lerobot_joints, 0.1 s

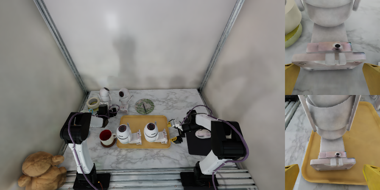R joints -1 94 49 -50 -58 -98, 246 -170 93, -1 85 -52, 100 2 2, 93. L joints -3 113 49 30 -11 -8, 482 304 39, 82 13 -56, 18 -98 3, 91. Camera -116 -2 841, 69 1 -72, -1 -100 -2
{"right_j1.pos": -1.4, "right_j2.pos": 94.0, "right_j3.pos": 48.7, "right_j4.pos": -49.8, "right_j5.pos": -58.2, "right_j6.pos": -98.0, "right_grip.pos": 100, "left_j1.pos": -2.8, "left_j2.pos": 112.7, "left_j3.pos": 48.8, "left_j4.pos": 29.5, "left_j5.pos": -11.0, "left_j6.pos": -8.0, "left_grip.pos": 98}

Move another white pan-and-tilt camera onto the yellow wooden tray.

{"right_j1.pos": -1.7, "right_j2.pos": 93.0, "right_j3.pos": 48.8, "right_j4.pos": -52.5, "right_j5.pos": -56.8, "right_j6.pos": -98.1, "right_grip.pos": 100, "left_j1.pos": -2.8, "left_j2.pos": 112.7, "left_j3.pos": 49.1, "left_j4.pos": 29.4, "left_j5.pos": -11.0, "left_j6.pos": -8.0, "left_grip.pos": 100}
